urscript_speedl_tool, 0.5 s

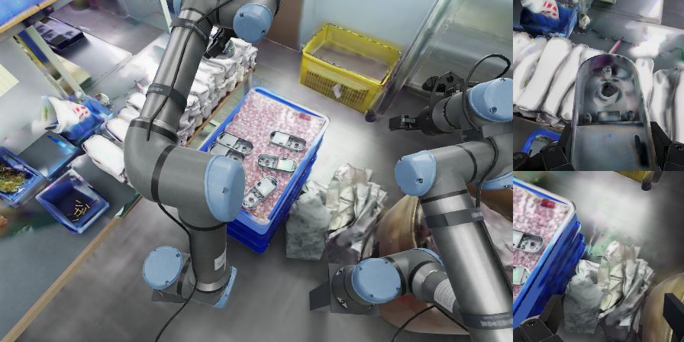R 437 622 489, 3 88 48, 100 1 -7, 87. L -134 566 752, -62 76 20, 25 -5 97, 66. Camera 1046, 1 87 49, 100 -1 0

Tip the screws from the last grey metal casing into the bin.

speedl(in_tool([0.000, 0.000, 0.000, 0.00, 0.00, 0.00]), a=5) # right
rq_move(1) # right
speedl(in_tool([-0.010, 0.006, -0.005, -0.02, 0.00, 0.02]), a=5) # left
rq_move(150) # left
